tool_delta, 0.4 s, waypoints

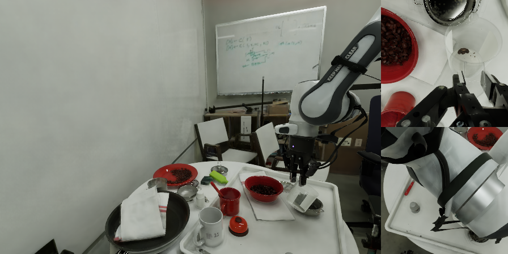R 355 372 583, -8 99 -11, 38 -7 -92, 26. Camera 546, -2 25 97, 100 6 0

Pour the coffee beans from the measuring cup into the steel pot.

R498495490505494484475
